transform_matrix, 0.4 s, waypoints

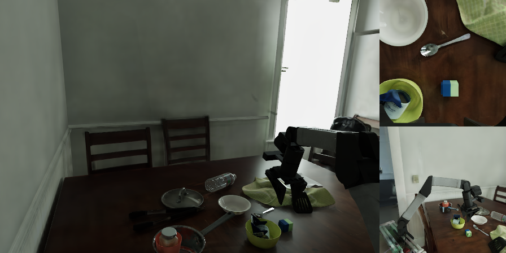R 337 -298 130, 20 -12 -97, -53 -85 -1, 60. Camera 119 568 572, 60 -77 -22, -78 -62 3
matrix: 0.821 -0.534 0.203 0.337 -0.521 -0.845 -0.117 -0.298 0.234 -0.010 -0.972 0.130; gripper: 0.060

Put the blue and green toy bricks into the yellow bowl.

matrix: 0.830 -0.520 0.202 0.341 -0.506 -0.854 -0.118 -0.317 0.233 -0.004 -0.972 0.029; gripper: 0.061
